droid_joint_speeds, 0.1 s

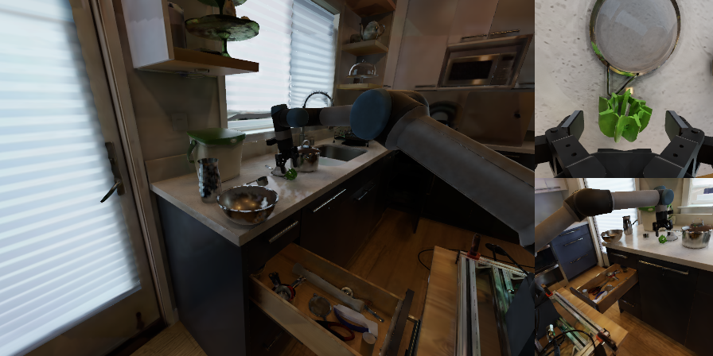R joints -200 -23 29 -91 -101 -16, 839 -220 55, -14 -16 -98, -6 -98 17, 80. Camera 255 604 367, 62 -70 -34, -75 -66 1

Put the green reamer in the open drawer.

[-0.01, 0.00, 0.12, -0.11, 0.00, -0.01, 0.06]
